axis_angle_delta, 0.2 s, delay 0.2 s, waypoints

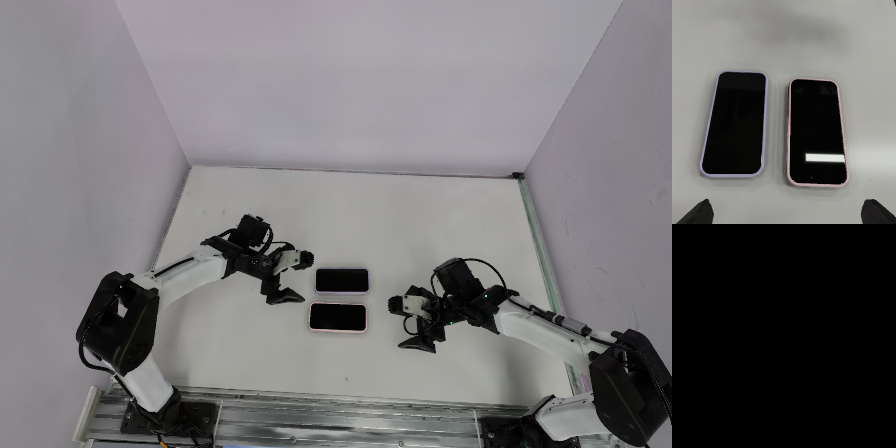R 210 -119 109, -3 71 -71, -100 -1 3, 94. L 302 128 120, 0 -75 -66, -100 -5 5, 89. Camera -117 17 992, 56 3 -83, 5 -100 0

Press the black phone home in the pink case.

right position: 0.0 0.0 0.0; rotation: -0.41 0.15 -0.90 0.5; gripper: 9.5
left position: 0.5 0.6 2.4; rotation: -0.66 -0.58 -0.48 4.4; gripper: 9.0
